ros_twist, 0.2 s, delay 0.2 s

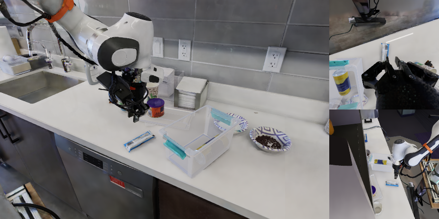R 449 91 139, 0 20 -98, 9 98 20, 29. Camera 87 -387 518, 64 57 -51, 66 -75 -1

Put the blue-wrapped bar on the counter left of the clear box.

twist: {linear: {x: -0.001, y: -0.002, z: -0.002}, angular: {x: 0.00, y: 0.00, z: 0.00}}
gripper: {position: 0.030}
